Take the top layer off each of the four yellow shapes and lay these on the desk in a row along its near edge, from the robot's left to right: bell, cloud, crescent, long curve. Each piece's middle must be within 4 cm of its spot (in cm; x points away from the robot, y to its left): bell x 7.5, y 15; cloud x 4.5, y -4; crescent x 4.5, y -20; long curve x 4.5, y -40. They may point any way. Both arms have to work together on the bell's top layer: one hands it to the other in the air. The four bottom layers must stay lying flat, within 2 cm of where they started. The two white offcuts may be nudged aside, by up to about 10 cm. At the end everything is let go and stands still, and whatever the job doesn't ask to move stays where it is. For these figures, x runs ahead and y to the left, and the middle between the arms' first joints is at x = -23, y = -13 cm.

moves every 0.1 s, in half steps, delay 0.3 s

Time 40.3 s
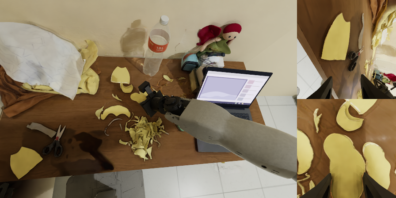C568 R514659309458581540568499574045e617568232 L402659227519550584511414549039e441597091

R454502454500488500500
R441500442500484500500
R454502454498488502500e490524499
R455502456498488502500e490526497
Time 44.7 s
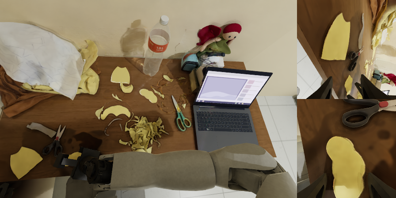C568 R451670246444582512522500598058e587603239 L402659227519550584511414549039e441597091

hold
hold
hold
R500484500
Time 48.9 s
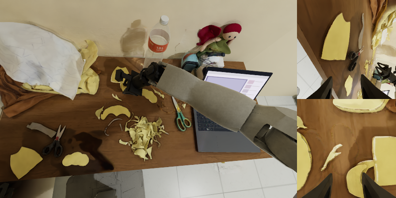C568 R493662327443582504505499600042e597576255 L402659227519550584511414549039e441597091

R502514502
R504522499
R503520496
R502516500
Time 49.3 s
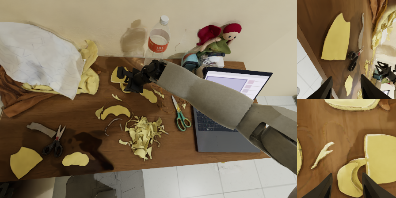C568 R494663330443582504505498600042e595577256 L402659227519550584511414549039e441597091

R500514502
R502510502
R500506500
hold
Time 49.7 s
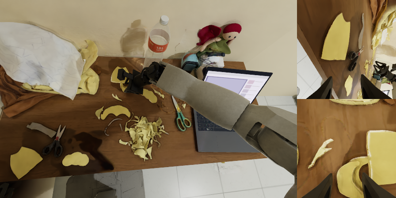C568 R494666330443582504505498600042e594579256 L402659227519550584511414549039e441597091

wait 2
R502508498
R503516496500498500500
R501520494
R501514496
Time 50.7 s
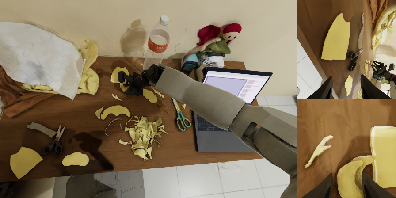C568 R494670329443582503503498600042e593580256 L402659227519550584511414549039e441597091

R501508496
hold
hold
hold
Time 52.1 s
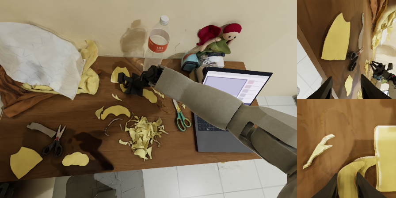C568 R494672329442582502502499600027e592581256 L402659227519550584511414549039e441597091

R500478502500500500505
R499458490
R495442477
R496438467
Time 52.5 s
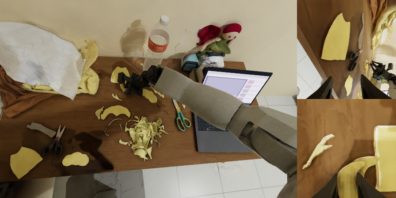C568 R494672329443582502502499600027e593580256 L402659227519550584511414549039e441597091

R498444466
R497464475
R498482488
R500490500
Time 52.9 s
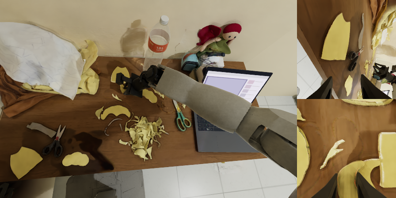C568 R493664323444583502502498600027e597578254 L402659227519550584511414549039e441597091

R498490500
R498490498
R498490498
R498492500
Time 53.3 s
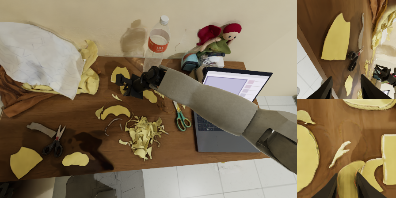C568 R493663321443582502502498600027e599576253 L402659227519550584511414549039e441597091

R498494502
R498496498
hold
hold
hold
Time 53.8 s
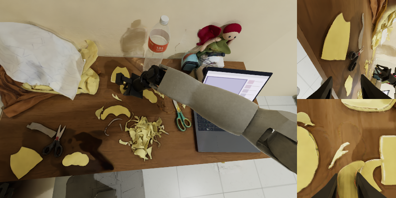C568 R493662322443582502502499600027e599576253 L402659227519550584511414549039e441597091

hold
R496498471500504500500
R491498442
R490500422500506500500
R495510417498506498500
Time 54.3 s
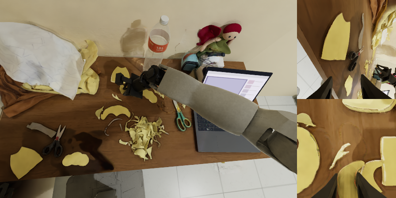C568 R492661321443582503503498600027e600576252 L402659227519550584511414549039e441597091

R495510415498506500500
R493506418498506500500
R495504419498506500500
R493504418498506500500e522514458
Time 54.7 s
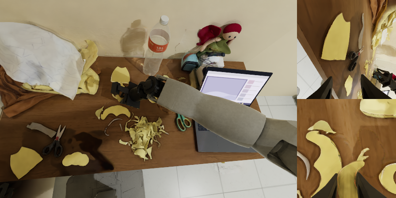C568 R489659307443582506507498600027e604576246 L402659227519550584511414549039e441597091

R497506447e514514470
R497510443498504500500
R497508433498506498500
R491502418498506500500
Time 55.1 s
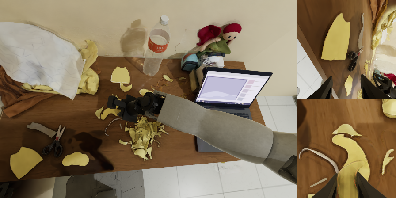C568 R487658293442581507510499599027e608577240 L402659227519550584511414549039e441597091

R495506443
R497506445
R496504439500506498500
R490500422500506500500
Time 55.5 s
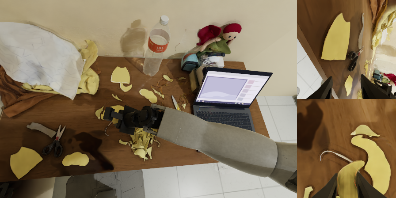C568 R486658281442581509514499599027e611578235 L402659227519550584511414549039e441597091

R494506441
R495512443496504499500e506514472
R496512439500506498500e506518469
R489512416498506500500
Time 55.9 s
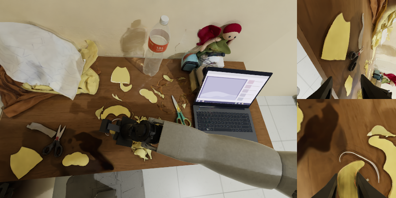C568 R484658270443581510516499599027e612579231 L402659227519550584511414549039e441597091

R492530408494502499500
R494534437
R496530457
R494522469
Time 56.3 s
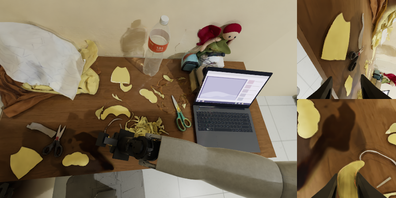C568 R483660258444582513521499598027e613581227 L402659227519550584511414549039e441597091

R495516479
R496518485
R497520492
R499522492
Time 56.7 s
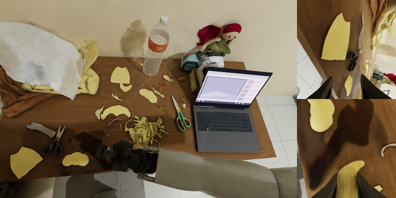C568 R483664252444582513521499598027e613584224 L402659227519550584511414549039e441597091

R501522492
R501520492
R501514496
R501514496
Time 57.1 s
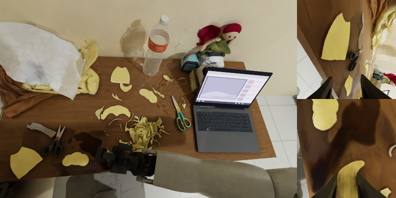C568 R482667251444582512521499598027e613585224 L402659227519550584511414549039e441597091

R498516498
R500514498500500500514
R500510498500500500514
R500506498502500500511
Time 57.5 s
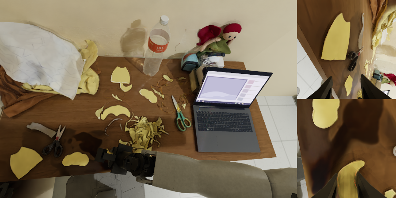C568 R482669251444582513521499598027e612586223 L402659227519550584511414549039e441597091

R502506498
R501504496
R501504496
hold
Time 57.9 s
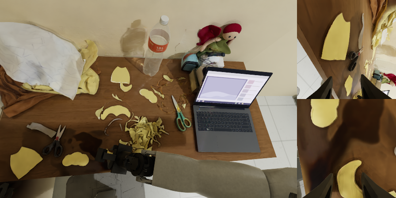C568 R482670251444582513521499598040e612586223 L402659227519550584511414549039e441597091

hold
hold
hold
hold
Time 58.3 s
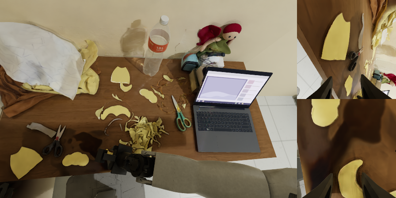C568 R482670250444582513521499598040e612585224 L402659227519550584511414549039e441597091

R500484500
R500468500
R500440512498488500524
R503422527498476502524
R506432565504474503514
R507454588506476501500
R508474580504478501500
R505484581504478501500
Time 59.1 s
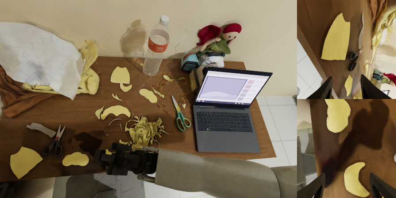C568 R482658254442581502505501600063e613581228 L402659227519550584511414549039e441597091

R502490579502476502500
R502494579502478500500
R501494581502478500500
R501496581502476502500e471508537
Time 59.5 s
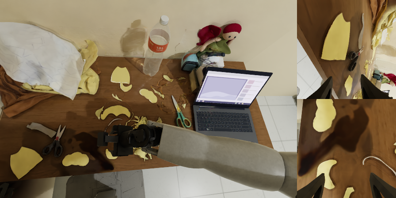C568 R484657267442581494491501600063e612577234 L402659227519550584511414549039e441597091

R501500581502476502500e469512534
R500506577502478502500
R501512567498476500500
R501508571500476502500
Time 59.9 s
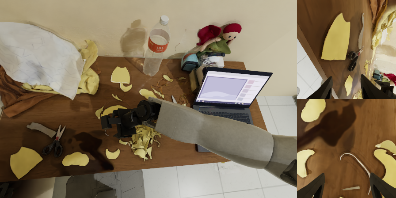C568 R484656283442580485474499597063e606577242 L402659227519550584511414549039e441597091

R497510568502482502500
R497514554502488500500
R499516538502492500500
R499516526500492500500
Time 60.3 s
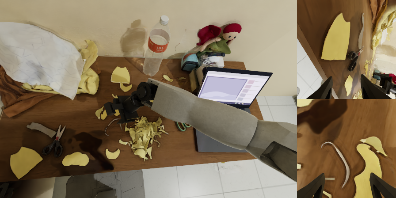C568 R485660294445579475459500591063e600580249 L402659227519550584511414549039e441597091

R501512522500494500500
R500510518
R498508512
R501510506
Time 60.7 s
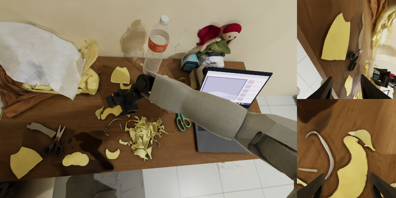C568 R485664300446580473455500589063e595581253 L402659227519550584511414549039e441597091

R501512504
R499514504
R500514502e492514497
R500508498e495512495
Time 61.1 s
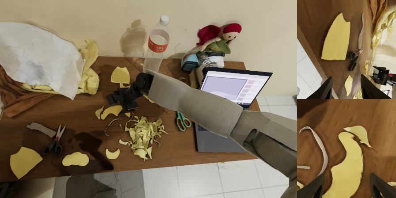C568 R485665302446580473454499589063e594582254 L402659227519550584511414549039e441597091

R499504494
hold
hold
hold
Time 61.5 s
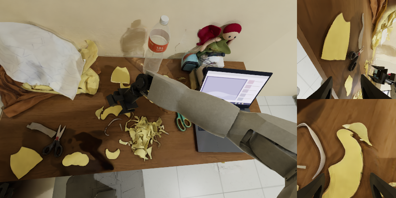C568 R485668302446580473454499589063e593584254 L402659227519550584511414549039e441597091

R500506500
R500512500500498498500
R500518500
R498516500
R498518498
R501520496
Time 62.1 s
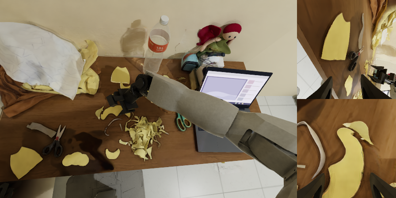C568 R485669302447580473454499589063e592584254 L402659227519550584511414549039e441597091

R501516496
R500508498
hold
hold
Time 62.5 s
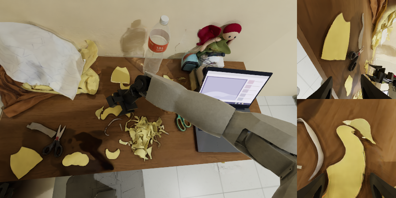C568 R485672302447580472453500588063e591585254 L402659227519550584511414549039e441597091

hold
R500502502500500500495
R500502500500500500495
R500500500500500500490
R500500500500500500490
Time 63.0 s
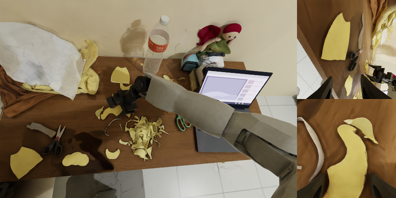C568 R485672302447580472453500588062e591586254 L402659227519550584511414549039e441597091

R500500500500500500490
R500500500500500500490
R500500500500500500495
R500500500500500500495
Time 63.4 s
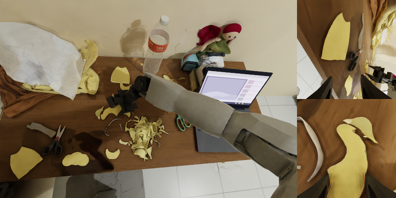C568 R485672302447580472453500588051e591586254 L402659227519550584511414549039e441597091

R504494499500500500495
R506488499500500500505
R512484498
R520482499
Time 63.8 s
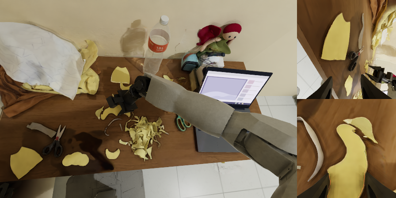C568 R485672302447580472453500588051e591585254 L402659227519550584511414549039e441597091

R522466499
R519452496
R516446482
R520450472
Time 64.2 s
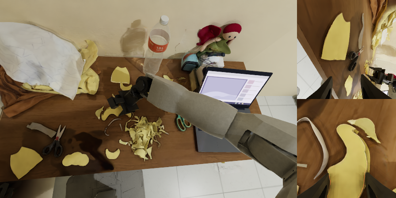C568 R487670300447580472453500588051e594584252 L402659227519550584511414549039e441597091

R519472478
R513490492
R506498503
hold
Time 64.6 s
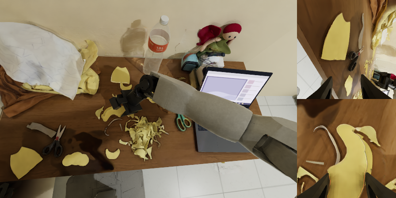C568 R490661296447580472452499588051e599580250 L402659227519550584511414549039e441597091

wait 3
R509494489498516500500
R519490480500530500500
R530490470500536502500
R543500465498538498500
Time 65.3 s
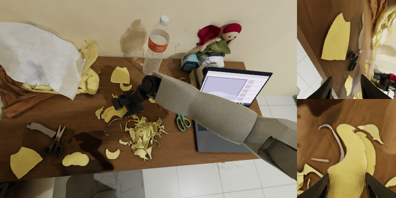C568 R490660297446580474456500590051e602578247 L402659227519550584511414549039e441597091

R539500463496538497500
R533496462498536500500
R533494466500538500500
R535498464498540500500
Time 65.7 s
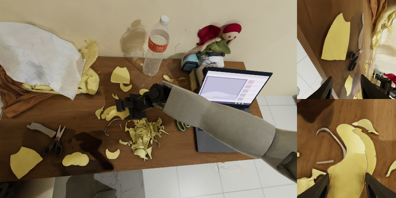C568 R496658292441580489481500598051e610575239 L402659227519550584511414549039e441597091

R535500460496538499500
R535500462498536500500
R533500464498536498500
R533500464498538498500e527484447
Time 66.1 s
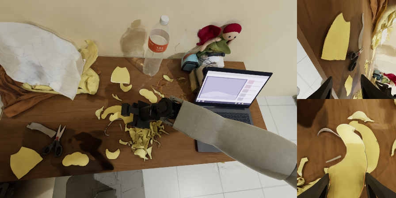C568 R501656287440580506510500600051e617571229 L402659227519550584511414549039e441597091

R531500462498536500500e525484449
R534504458498540500500
R537510450496538499500
R534508454496536499500
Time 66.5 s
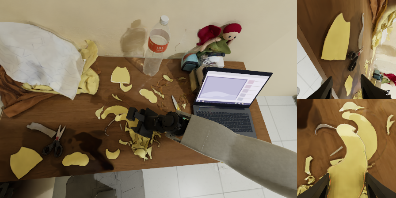C568 R506654284443579523535498594051e622568220 L402659227519550584511414549039e441597091

R531502464498536500500
R529500463498536500500
R529500465498536500500
R527500465500536502500
